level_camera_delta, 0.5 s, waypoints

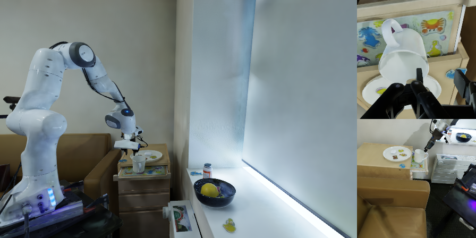R -326 387 1155, -11 87 48, -99 -13 1, 49. Camera 506, 0 13 99, 100 0 0

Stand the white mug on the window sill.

R509512514501499496499
